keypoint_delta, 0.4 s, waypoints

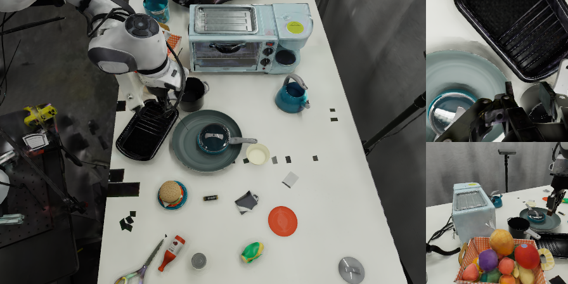R -153 773 530, -1 100 8, -43 -8 90, 36. Camera 935, 0 89 46, 100 -1 0

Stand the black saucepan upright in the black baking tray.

R589505581493498487505504483
